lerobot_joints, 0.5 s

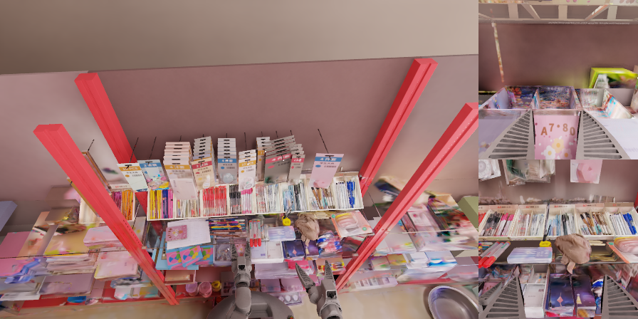R joints -143 3 9 -166 5 -23 7, 358 -255 326, 94 1 -35, 2 -100 0, 118. L joints 79 -1 29 -73 -2 -12 29, 582 40 83, 97 -1 -24, -1 -100 0, 69. Camera -50 49 1421, 69 -2 -72, -5 -100 -2
{"right_j1.pos": -143.0, "right_j2.pos": 3.3, "right_j3.pos": 8.7, "right_j4.pos": -165.9, "right_j5.pos": 4.7, "right_j6.pos": -23.4, "right_j7.pos": 7.0, "right_grip.pos": 99, "left_j1.pos": 78.7, "left_j2.pos": -0.7, "left_j3.pos": 29.4, "left_j4.pos": -73.4, "left_j5.pos": -2.2, "left_j6.pos": -11.6, "left_j7.pos": 28.7, "left_grip.pos": 57}

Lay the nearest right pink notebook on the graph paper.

{"right_j1.pos": -143.0, "right_j2.pos": 3.3, "right_j3.pos": 8.7, "right_j4.pos": -165.9, "right_j5.pos": 4.7, "right_j6.pos": -23.4, "right_j7.pos": 7.0, "right_grip.pos": 99, "left_j1.pos": 81.2, "left_j2.pos": 0.4, "left_j3.pos": 29.3, "left_j4.pos": -82.4, "left_j5.pos": -1.9, "left_j6.pos": -5.3, "left_j7.pos": 28.8, "left_grip.pos": 48}
